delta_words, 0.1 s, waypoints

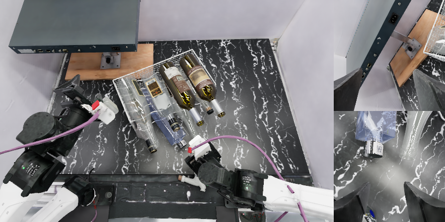R 101 707 158, -42 53 73, 77 -22 60, 53. L -231 462 288, 31 9 95, 49 84 -24, 77. Camera 789, -2 91 42, 100 2 0

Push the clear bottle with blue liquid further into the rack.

R left 18 up 7 tipaway 1 cw 4 tipleft 9 close 1 L right 0 tipaway 0 open 1
